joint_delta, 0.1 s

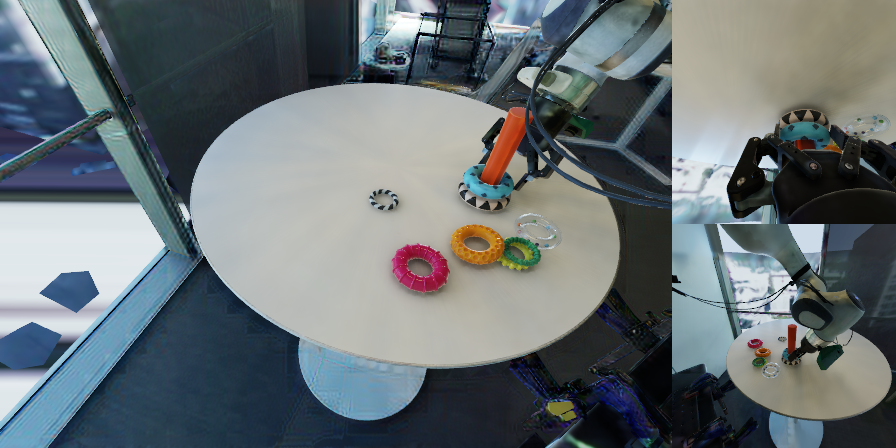R joints -7 34 -12 -109 45 121 -141, 567 -76 35, -2 53 -85, -100 -4 0, 86. Camera 274 497 457, 59 -36 -72, -50 -86 2

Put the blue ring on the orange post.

R501497500496498501501460
